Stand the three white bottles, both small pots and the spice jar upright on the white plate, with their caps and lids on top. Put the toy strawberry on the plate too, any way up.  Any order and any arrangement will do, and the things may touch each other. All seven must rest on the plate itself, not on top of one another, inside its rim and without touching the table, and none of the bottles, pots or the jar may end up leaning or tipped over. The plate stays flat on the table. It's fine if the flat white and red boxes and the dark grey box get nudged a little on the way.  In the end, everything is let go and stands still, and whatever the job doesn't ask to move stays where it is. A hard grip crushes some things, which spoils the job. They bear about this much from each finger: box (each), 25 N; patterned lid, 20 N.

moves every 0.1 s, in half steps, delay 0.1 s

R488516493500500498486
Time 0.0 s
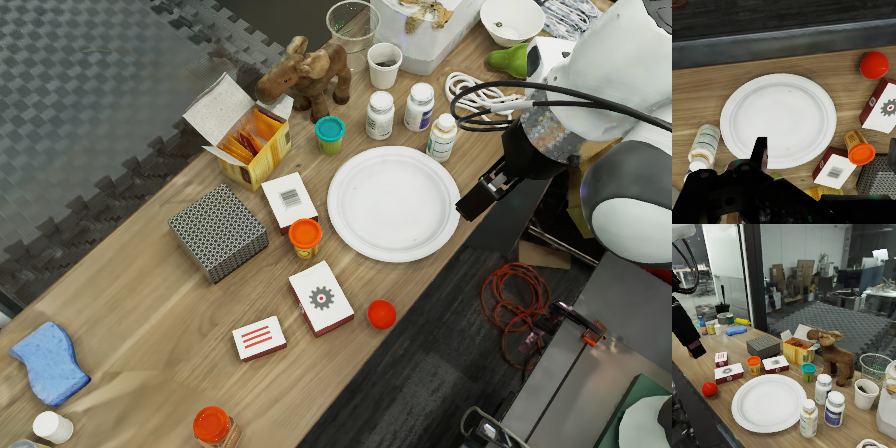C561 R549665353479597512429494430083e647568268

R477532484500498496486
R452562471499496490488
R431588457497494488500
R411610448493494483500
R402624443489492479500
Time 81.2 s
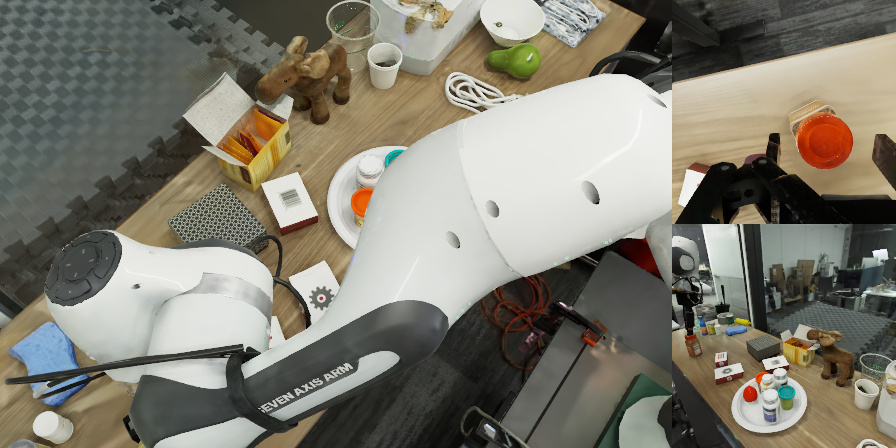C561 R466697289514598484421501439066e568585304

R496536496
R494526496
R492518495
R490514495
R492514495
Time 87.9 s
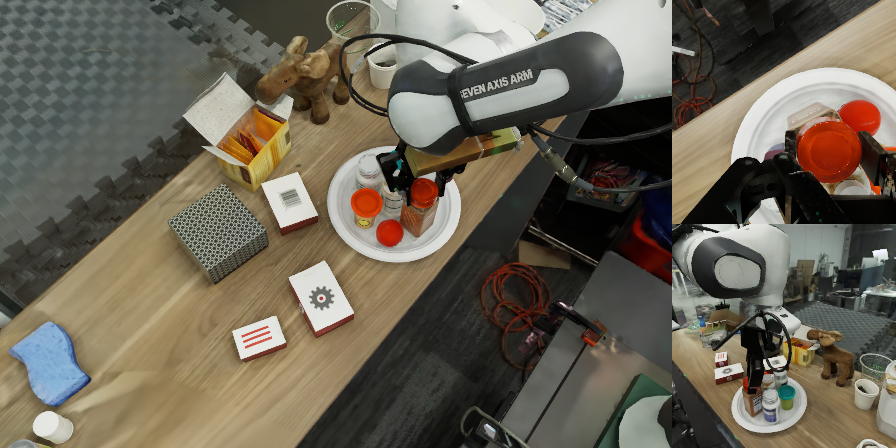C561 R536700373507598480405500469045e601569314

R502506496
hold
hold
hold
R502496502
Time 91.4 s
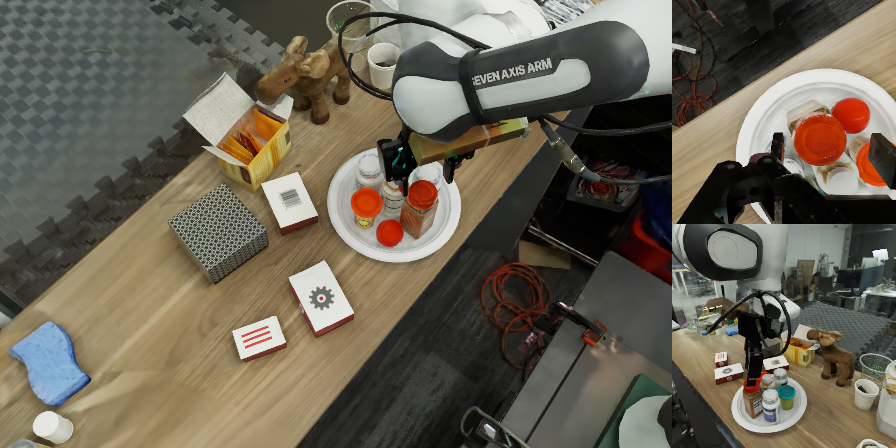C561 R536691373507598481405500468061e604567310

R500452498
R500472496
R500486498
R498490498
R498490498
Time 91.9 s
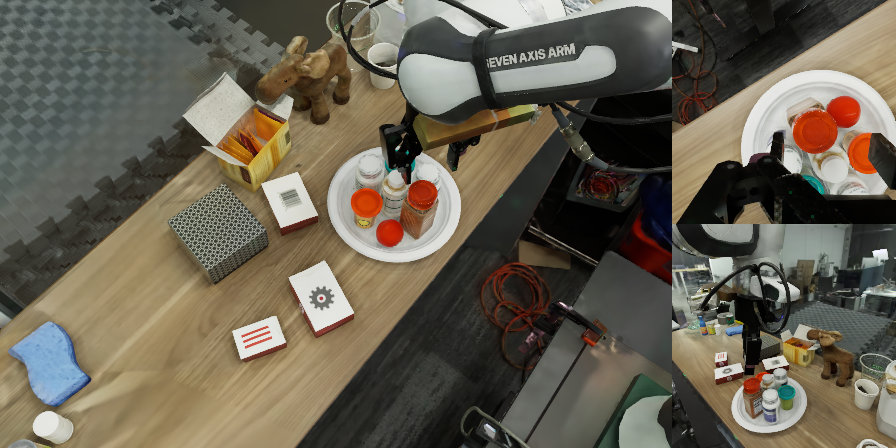C561 R536685373506598481405500468061e606565307

R498490498
R498490500
R498492500
R498494500
hold
hold
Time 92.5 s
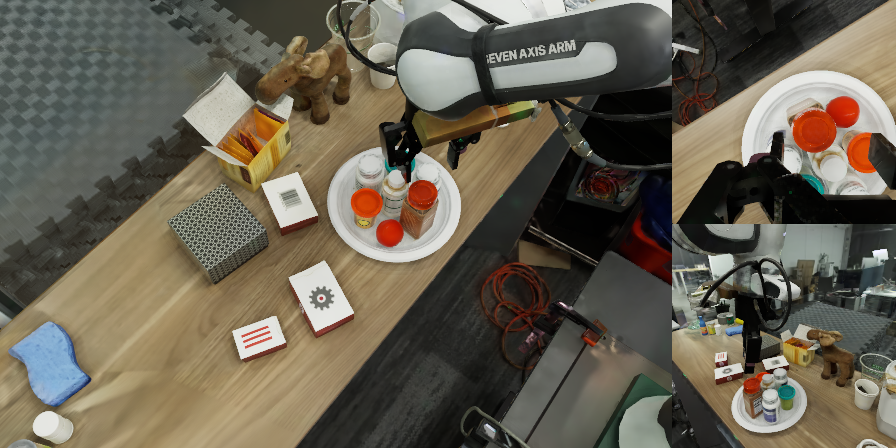C561 R536684373507598481405500468061e606565307

hold
hold
hold
hold
hold
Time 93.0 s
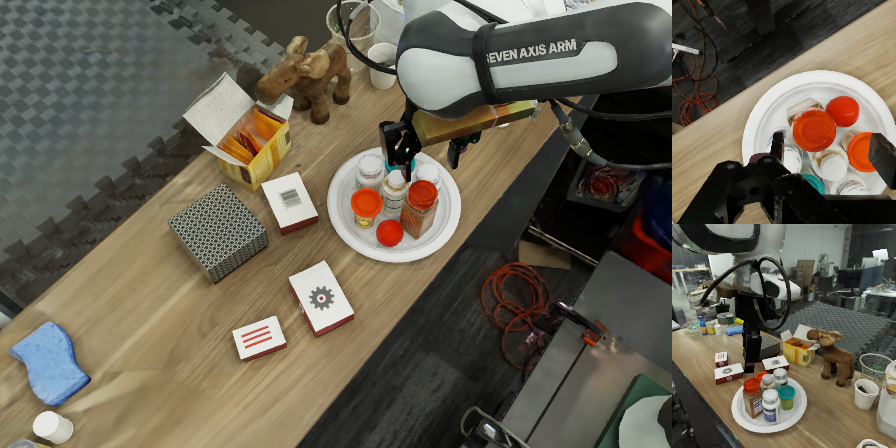C561 R536684373507598481405500468061e606565307

hold
hold
hold
hold
hold
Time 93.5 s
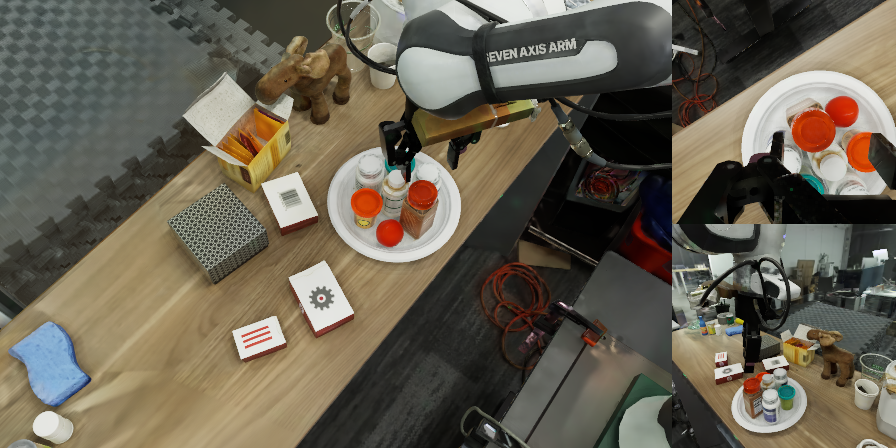C561 R536684373506598481405500469061e606565307

hold
hold
hold
hold
hold
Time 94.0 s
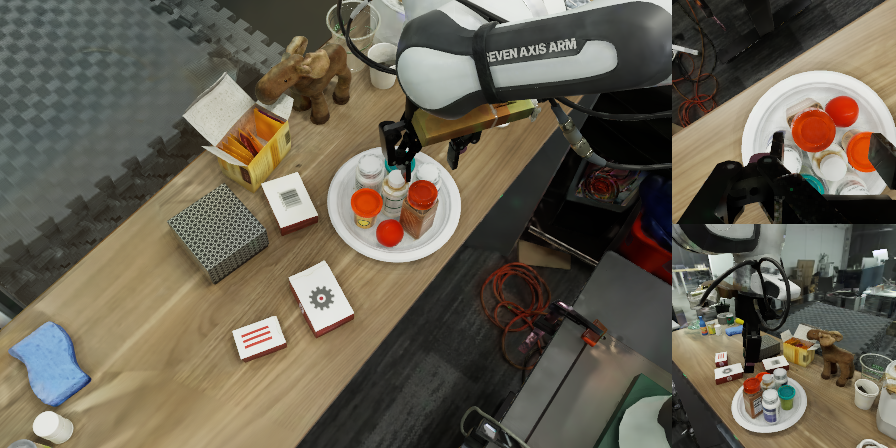C561 R536684373506598481405500469061e606565307

done
